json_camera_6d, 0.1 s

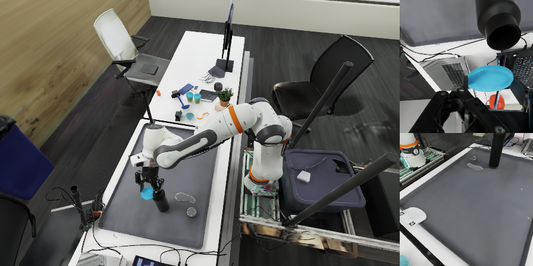R -250 287 956, -18 91 38, 94 27 -21, 64. Camera 1258, 1 -60 -80
{"arm": {"position": [-0.250, 0.287, 0.956], "rotation": [0.294, -0.315, 0.902, 0.938, 0.275, -0.210], "gripper": 0.064}}

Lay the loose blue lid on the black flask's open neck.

{"arm": {"position": [-0.222, 0.277, 0.980], "rotation": [0.351, -0.293, 0.889, 0.908, 0.338, -0.247], "gripper": 0.023}}
